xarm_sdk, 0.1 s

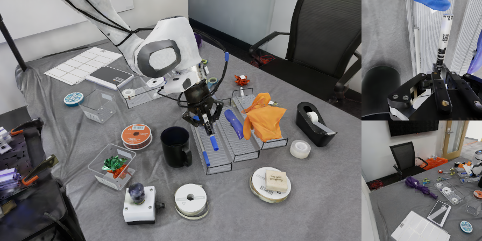R 639 -319 60, 9 -38 -92, 87 -42 25, 13. Camera 273 -745 601, 39 64 -66, 82 -57 -6
arm.set_servo_cartesian([638.5, -319.4, 59.6, 164.7, 17.2, 59.8])
arm.set_gripper_position(125)

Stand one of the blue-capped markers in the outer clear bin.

arm.set_servo_cartesian([623.6, -271.4, 85.6, 169.0, 17.5, 62.0])
arm.set_gripper_position(0)
